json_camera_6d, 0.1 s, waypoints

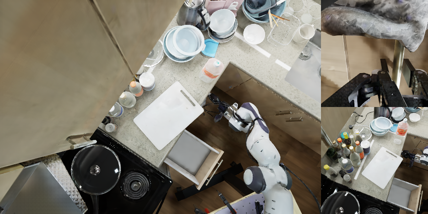R 303 -91 1538, -71 -65 28, -19 -20 -96, 26. Camera 1436, 0 -8 -100
{"arm": {"position": [0.303, -0.091, 1.538], "rotation": [-0.683, 0.730, -0.023, -0.186, -0.204, -0.961], "gripper": 0.026}}

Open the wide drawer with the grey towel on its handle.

{"arm": {"position": [0.307, -0.086, 1.537], "rotation": [-0.677, 0.736, -0.027, -0.187, -0.208, -0.960], "gripper": 0.000}}
